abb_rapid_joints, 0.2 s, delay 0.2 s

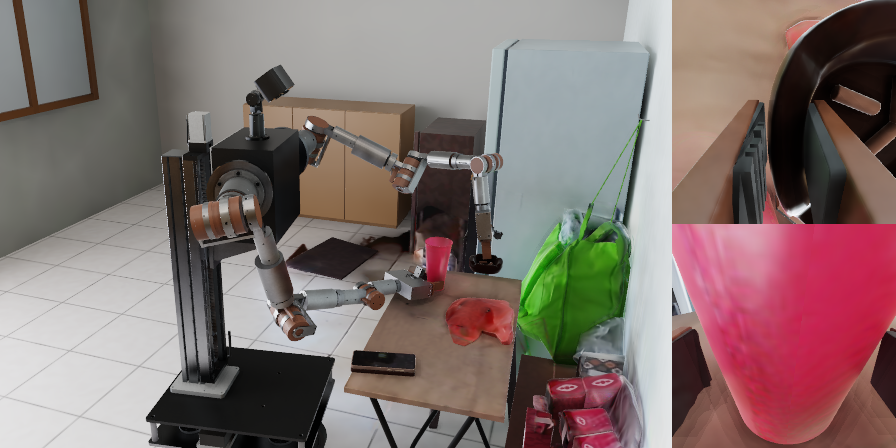R joints -78 111 67 -61 -14 -3 0, 596 180 30, 73 67 -12, 67 -74 1, 72. L joints -156 -82 138 -48 131 -84 142, 763 165 146, 16 -17 -97, -4 -99 16, 15. Torso joints 427. Base. Head 0 54. Camera 655 -1789 941, -18 92 -34, 98 19 0
T_ROB_R: MoveAbsJ [-78.5,111.4,66.9,-60.8,-13.9,-3.5,-0.2], vmax, fine, tool0;
T_ROB_R: g_MoveTo 71.7;
T_ROB_L: MoveAbsJ [-155.9,-82.2,137.7,-48.0,131.0,-84.4,141.9], vmax, fine, tool0;
T_ROB_L: g_MoveTo 14.8;
Set_torso [427.4];
Set_base [0.0,0.0,0.0];
Set_head [0.0,54.4];

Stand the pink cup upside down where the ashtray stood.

T_ROB_R: MoveAbsJ [-77.6,111.7,67.4,-59.0,-14.1,-4.3,-0.1], vmax, fine, tool0;
T_ROB_L: g_MoveTo 0.0;
Set_base [0.0,-0.1,0.0];
Set_head [0.0,54.3];
